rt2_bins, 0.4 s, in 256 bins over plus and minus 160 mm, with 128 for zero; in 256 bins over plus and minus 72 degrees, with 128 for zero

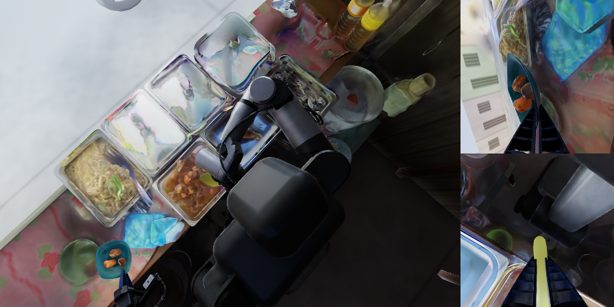R 141 -37 107, -36 -11 -93, -56 82 12, 11. L 225 511 155, 82 -12 -55, -55 7 -83, 3. Camera 147 15 1049, 12 -12 -98, -72 -70 0

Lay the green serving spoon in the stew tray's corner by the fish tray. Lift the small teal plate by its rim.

0 141 95 108 126 125 155 255 161 50 137 128 128 90 255
